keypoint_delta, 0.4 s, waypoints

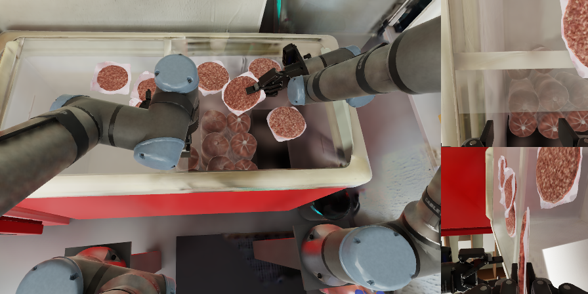R 140 665 438, -93 27 -24, 26 96 7, 11. L -48 682 279, 0 100 1, -5 -1 100, 70. Camera 722, 7 93 36, 100 -7 0

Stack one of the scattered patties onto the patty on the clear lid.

R597522604494504555492495551 L500500500500500495499500504
